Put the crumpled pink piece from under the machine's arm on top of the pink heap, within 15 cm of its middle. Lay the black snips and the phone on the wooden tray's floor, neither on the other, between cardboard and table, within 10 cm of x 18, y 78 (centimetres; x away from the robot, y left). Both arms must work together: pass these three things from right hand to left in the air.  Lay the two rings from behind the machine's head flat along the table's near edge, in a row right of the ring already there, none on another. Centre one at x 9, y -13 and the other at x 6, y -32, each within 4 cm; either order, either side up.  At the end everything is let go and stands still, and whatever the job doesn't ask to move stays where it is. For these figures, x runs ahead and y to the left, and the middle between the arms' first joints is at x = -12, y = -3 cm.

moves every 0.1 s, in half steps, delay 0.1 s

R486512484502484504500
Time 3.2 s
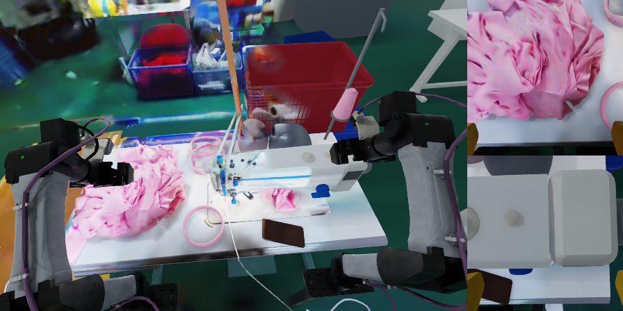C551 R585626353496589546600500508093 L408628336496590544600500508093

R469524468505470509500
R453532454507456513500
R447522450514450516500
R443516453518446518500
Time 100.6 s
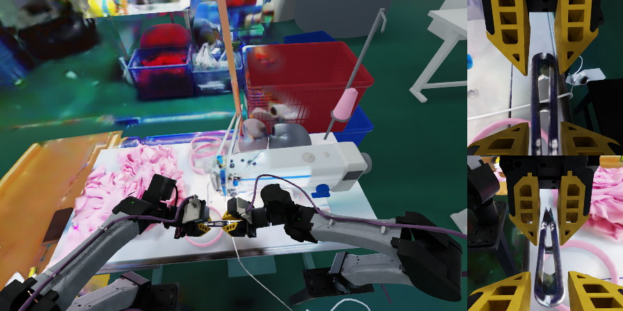C551 R487658314406533498498501600022 L478661313581559499501498400018

R502504504
R502504502
R502504502
hold
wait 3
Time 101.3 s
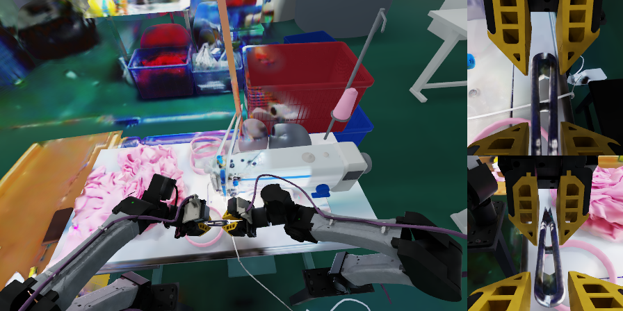C551 R487658314406533498499501600022 L478661313581559500501498400018

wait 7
R500502500498500498534
R500504500498500498534
R500502498500498498527
R496492485502488504500
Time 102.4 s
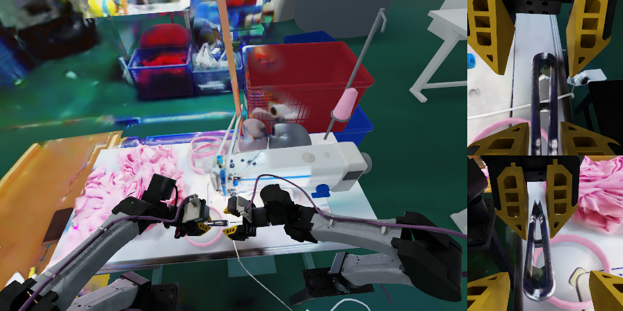C551 R488660316407537504505502600055 L478661313581558500502498400018

R494488483501486506500
R494488483501488506500
R494488485501488506500
R523484491502494502500 L472496501500500500490
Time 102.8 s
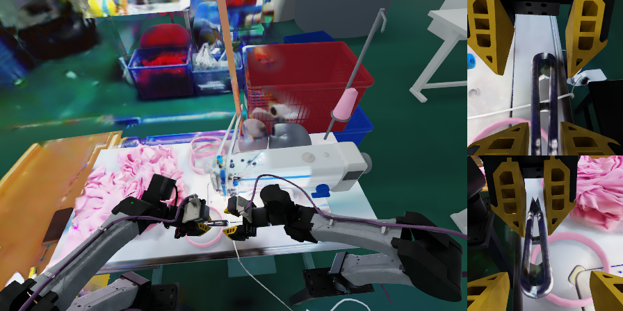C551 R488660316407537503504502600055 L478661313581558500502497400018

R553480498502500500500 L443490502500494500490
R577474511503514492500 L421488505502486500490
R589484512500522484500 L415484503506484501490
R566516501494516479500 L444484496506492501490
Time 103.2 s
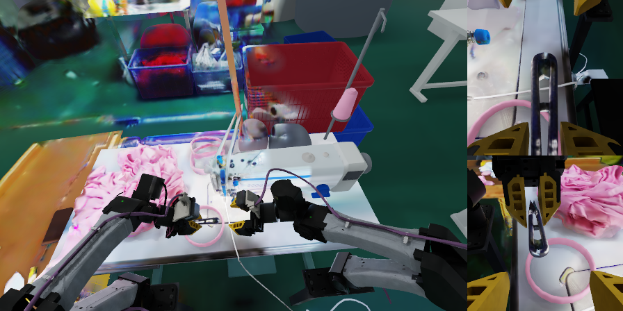C551 R498650318406533509509498600055 L466661315580559509513497401018

R567528514489526473500 L446490494504490502490
R572524524487534468500 L442492497504486502490
R564514525491532473500 L448490500504486502490
R567494532495536475500 L444492500504484502490
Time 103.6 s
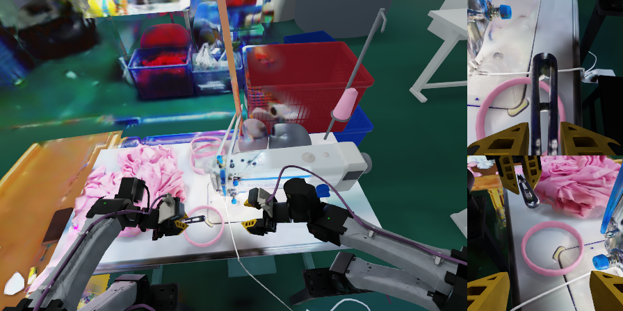C551 R506650320411541518520501598055 L457661316578560517523497403018

R575496535491540473500 L440494497504484502490
R565506529491536475500 L450494500504486502490
R571500530489538475500 L446494498504486502490
R579502529487540472500 L440494497502484502490
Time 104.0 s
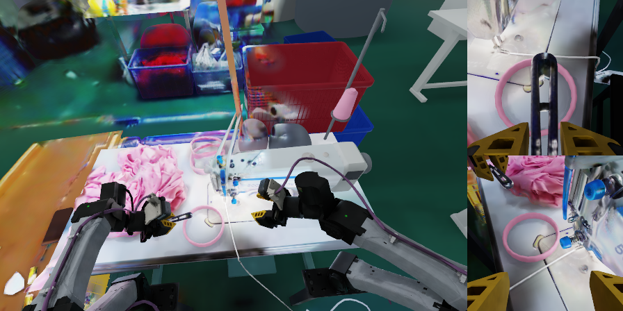C551 R514647324418548529533500594055 L449662316576560524532499405018

R568504526489536477500 L448494500500484502490
R574498524486538478500 L446494500500484502490
R580500525484540478500 L442496499498484502490
R568502524486534480500 L448496500498486502490
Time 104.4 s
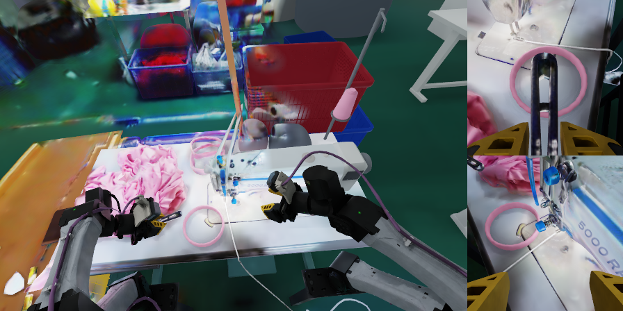C551 R523644329428557540549500587055 L439662317571561535545500411018

R572498522486536480500 L444496500498486504490
R580500521482538480500 L438498499498484504490
R568502520486532482500 L448498498496486504490
R572502520484534482500 L444500498494486503490
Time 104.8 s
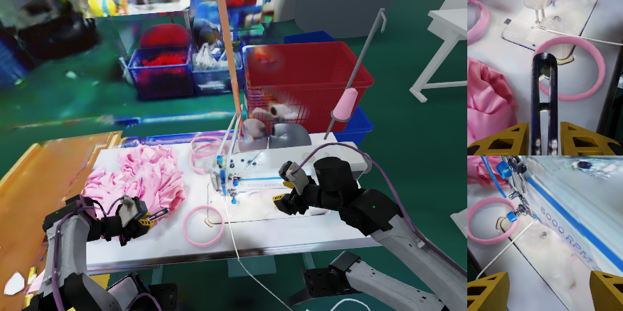C551 R533639334438561550563500578055 L429662319566561545556501417018

R576506519478536479500 L438502497494484503490
R566508518482532482500 L444502496492486503490
R570502518482534482500 L440504495492486503490
R577506517478534481500 L436504493492484503490
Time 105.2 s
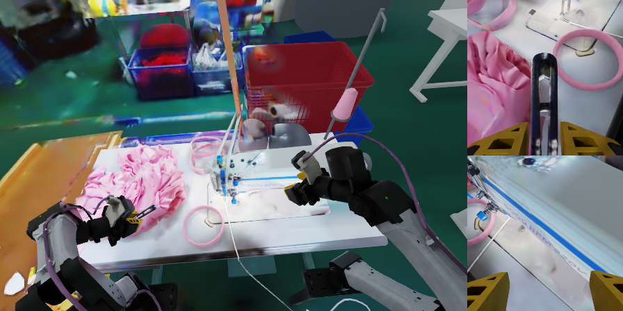C551 R542637337449567553572501569055 L421661320561560551563502422018

R567506516481530486500 L445504492490486501490
R571504516481532486500 L440506493490486501490
R575506510478532483500 L436504493490486501490
R563502511481526486500 L447504492490488501490
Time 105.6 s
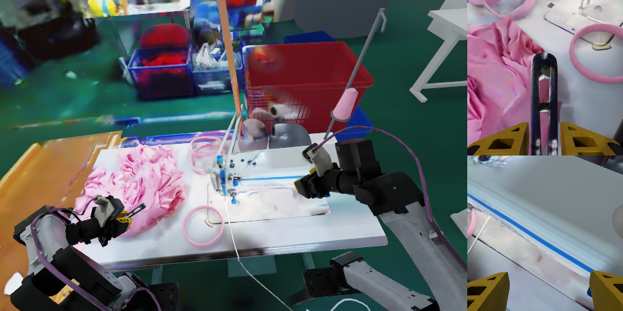C551 R552634341461573556583502556055 L410661320555560558571502430018

R567500512481528486500 L440504493490486501490
R573504510477530485500 L436506493490484501490
R564506507479524486500 L442506494490486501490
R567504510479526486500 L438508495490486501490
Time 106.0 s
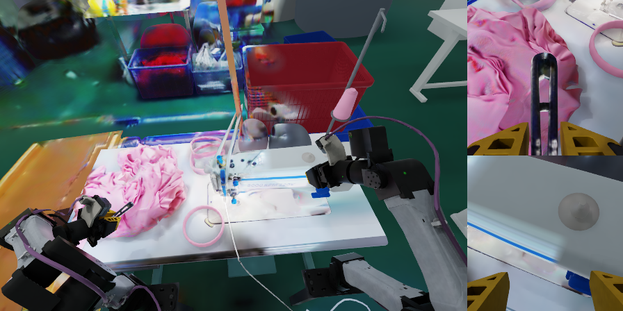C551 R562631346472577558591503541055 L401661321549561563578502437018

R572506508475528487500 L430508498490484501490
R562504505479524488500 L438508497492486501490
R568504508477526487500 L430508496492482501490
R572504504473528489500 L424508497490480501490
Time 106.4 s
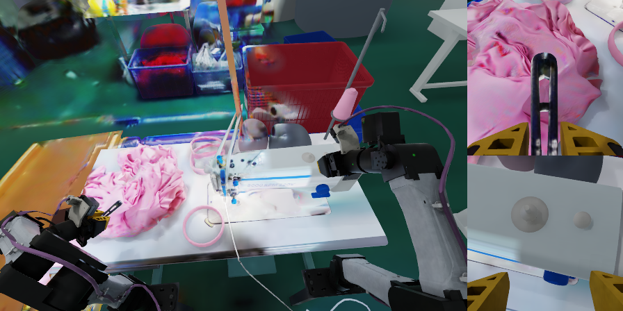C551 R570628349480581555595503530055 L393661321544561566582502443018

R562506503477524489500 L434506499490484499490
R566506505475526491500 L428508500490482499490
R570508502471528493500 L424510497490480497490
R560504501477524493500 L436510497490482499490
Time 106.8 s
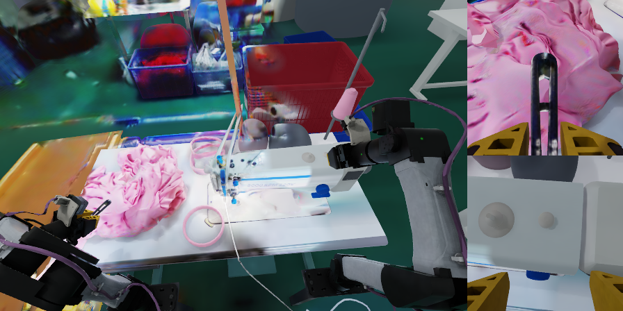C551 R582625354490585552599503514055 L381661322537561570588502452018

R537516492481514494500 L428510498492480499490
R512524479483506494500 L424510499492478497490
R506520481485504494500 L403510499492474497490
R506518485487504494500 L395512500492472497490
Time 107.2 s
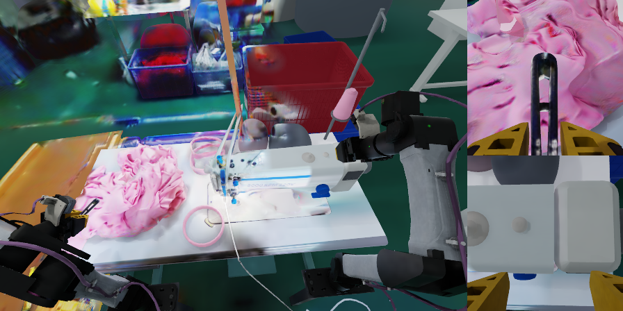C551 R584625353493587550599502511055 L370661322530562573592501461018

R508518485487504494500 L395514500494472495490
R507514489490504497500 L395516502494472495490
R505512494492502497500 L395518502494472495490
R502508498 L395520504496474498490
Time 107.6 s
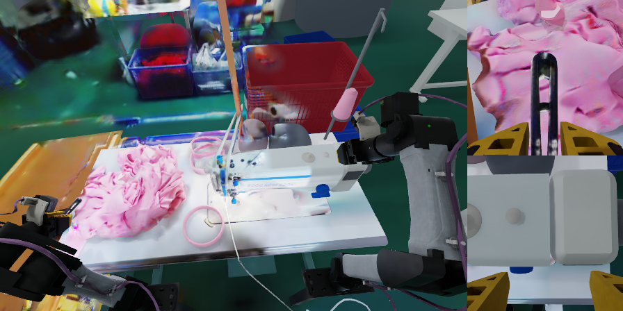C551 R585626352495588546600501509055 L358662323522562575596500471018

R500506500 L395522504496474498490
L395526502498474498490
L395528502498474496490
L393532502498474498490
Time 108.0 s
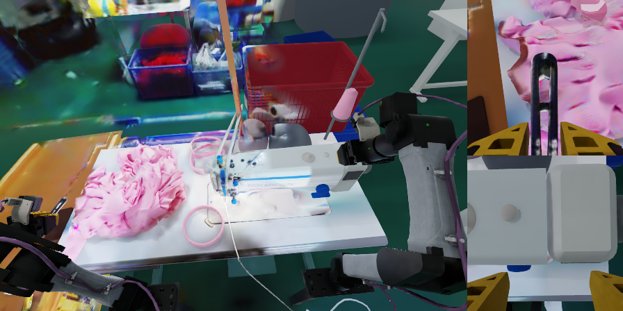C551 R586627352496589545600500509055 L342665324513562578599499483018

L393534504498474498490
L393536504498474498490
L393540504498476498490
L393544502498476500490
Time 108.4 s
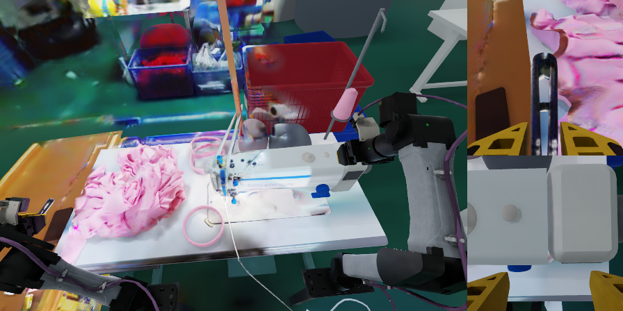C551 R586627352496589545600500509055 L330668326507561579600498492018

L395550500498478500490
L397552501498478500490
L395556500498478502490
L397560501498478502490
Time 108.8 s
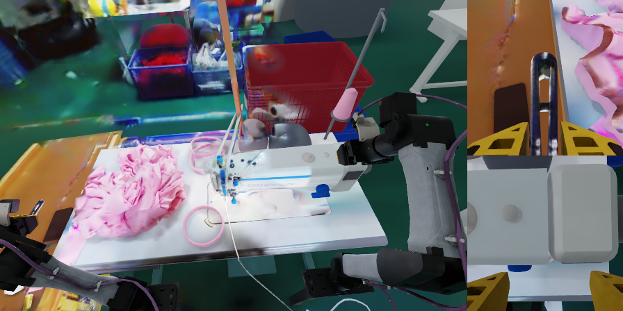C551 R586627352496589545600500509055 L318674327502560580600497500018

L398564499498480502490
L398566499498480502490
L398568497498480502490
L402568497498480502490
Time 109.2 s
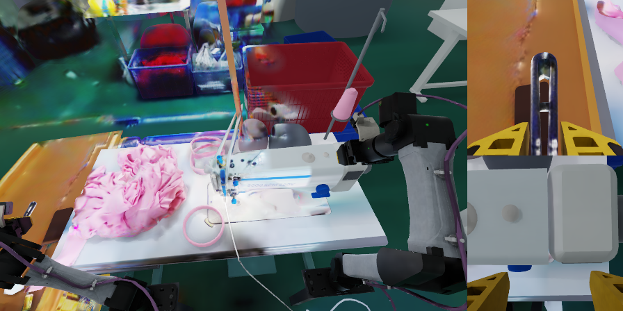C551 R586627352496589545600500509055 L304683329496558581600496508018

L402570497498480502490
L402570495496480502490
L404576493496480502490
L408580492496480502490
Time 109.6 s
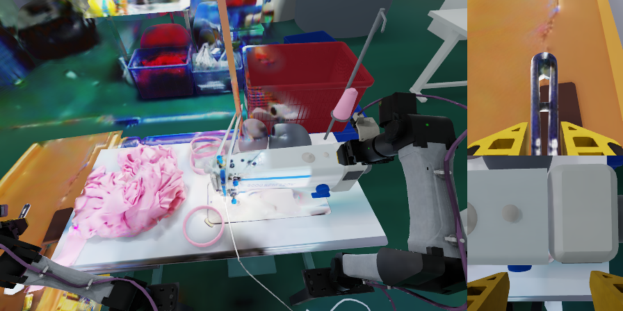C551 R586627352496589545600500509055 L292691331491557582599496514018

L417588489496482502490
L421594487494482501490
L433600486494484501490
L445606484494486501490
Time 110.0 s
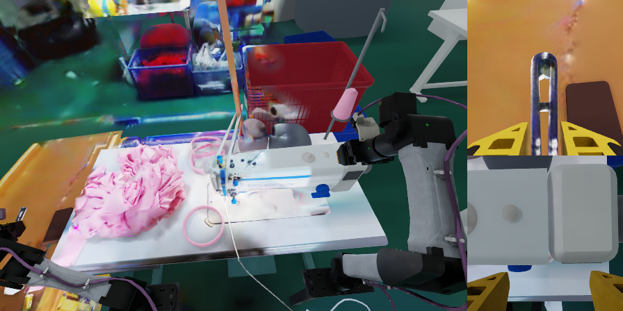C551 R586627352496589545600500509055 L283700331487556582598497518018

L460602481494488499490
L466594480494490501490
L472570481494492501490
L476560481494492503490
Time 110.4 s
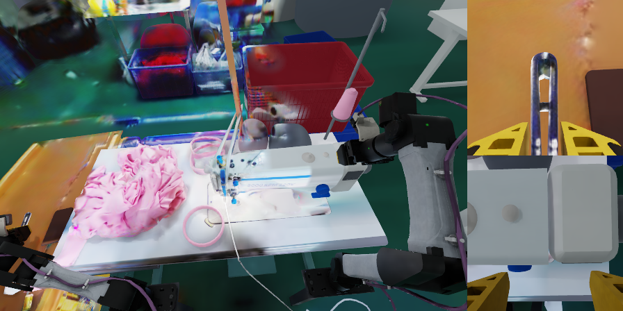C551 R586627352496589545600500509055 L280711331486556582598496519018

L482556482494492501490
L488552481492492499490
L488560483492492499490
L486562482492492501490
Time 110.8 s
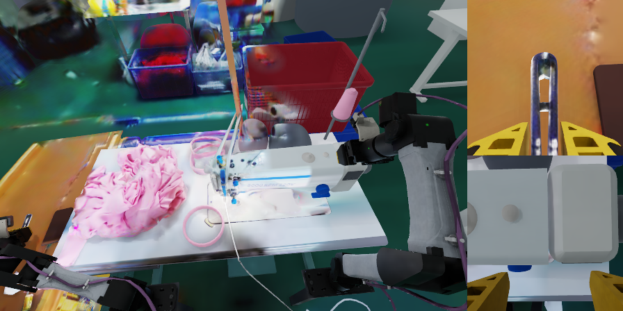C551 R586627352496589545600500509055 L280714331486556582598496519018

L484556482494492501490
L482552482494492503490
L482548484494492503490
L482544484493492505490
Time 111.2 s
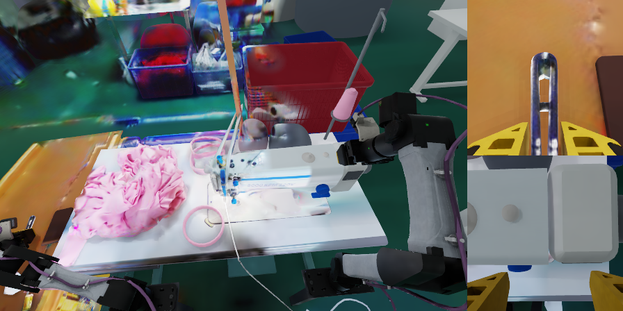C551 R586627352496589545600500509055 L280717331487556582598495520018

L482546484493494505490
L484550484494492503490
L486552482494492501490
L492550481492492499490
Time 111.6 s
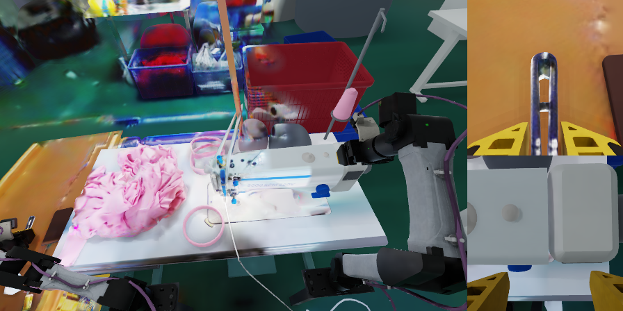C551 R586627352496589545600500509055 L279718331485555582598497520018

L492548481492492499490
L492548481492492499490
L492546481492492499490
L490544483492492499490
